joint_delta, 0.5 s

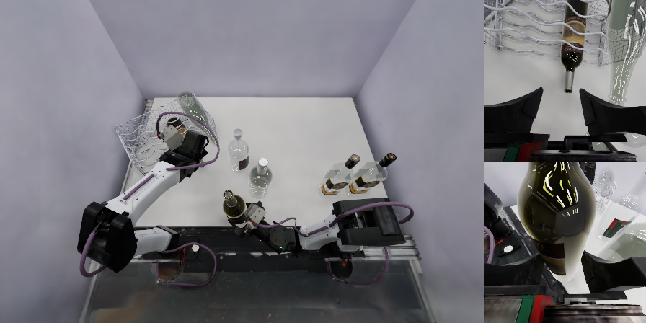R joints 90 95 19 70 39 -3, 106 58 106, 63 78 -8, 78 -62 10, 75. L joints -24 74 50 -29 -37 -56, 321 252 130, 67 37 -64, 61 -76 21, 84. Camera -112 44 853, 50 -1 -87, -1 -100 0

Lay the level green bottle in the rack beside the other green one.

R492510487579473474459 L478481636195688340500
